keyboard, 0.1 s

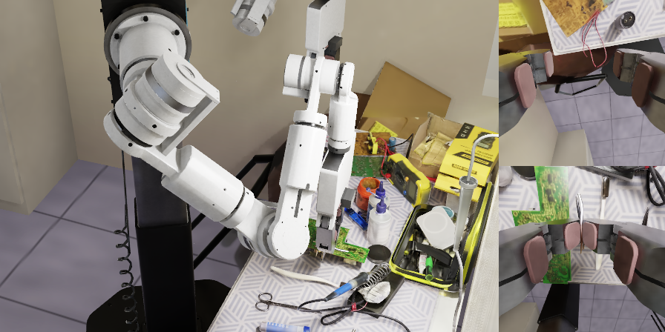R 178 1233 1350, -2 100 1, -36 0 -93, 15. L 199 1155 1905, 0 100 0, -53 0 -85, 101. Base. Camera 1310, 0 60 80, 100 0 0

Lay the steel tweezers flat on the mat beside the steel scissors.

R> a3 s6 x1 L> x1
